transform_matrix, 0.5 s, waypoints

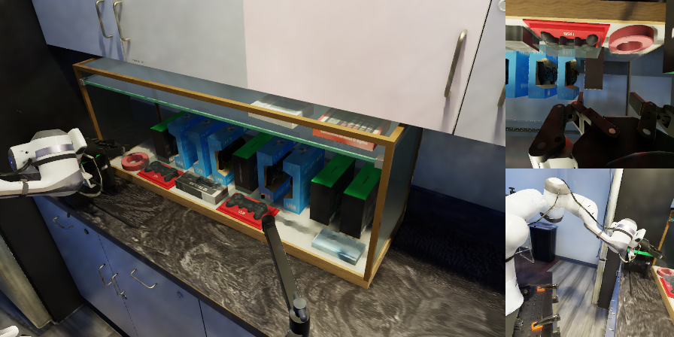R 808 7 186, 80 -51 -32, 53 85 -4, 83. Camera -252 -552 793, 83 8 -56, 6 -100 -6
matrix: -0.294 0.528 0.797 0.808 0.143 0.848 -0.510 0.007 -0.945 -0.036 -0.324 0.186; gripper: 0.083

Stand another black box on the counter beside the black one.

matrix: -0.300 0.507 0.808 0.875 0.174 0.862 -0.476 -0.057 -0.938 -0.002 -0.347 0.175; gripper: 0.084
